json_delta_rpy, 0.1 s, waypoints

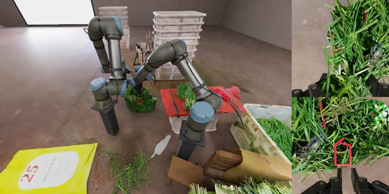R 389 218 -78, 0 -1 -100, -2 -100 1, 20. L 419 426 -50, 0 0 -100, -2 -100 0, 72. Camera -533 -241 745, 70 29 -65, 38 -92 0

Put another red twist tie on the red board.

{"right": {"position": {"x": -1.4, "y": 3.7, "z": -5.3}, "rotation": {"roll": 0.0, "pitch": -0.1, "yaw": -0.3}}, "left": {"position": {"x": -0.2, "y": 0.1, "z": -0.6}, "rotation": {"roll": 0.2, "pitch": 0.3, "yaw": -0.2}, "grip": 0.37}}
